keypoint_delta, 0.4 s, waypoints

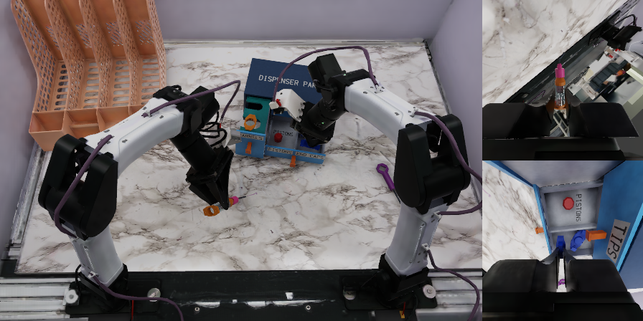R 181 847 544, -36 93 12, 26 -3 97, 8. L -37 779 347, 54 74 -40, 76 -63 -13, 20. Camera 917, 1 87 50, 100 -1 0

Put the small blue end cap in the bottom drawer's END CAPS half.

R500523505493497501488498485 L500497504482499479515476476
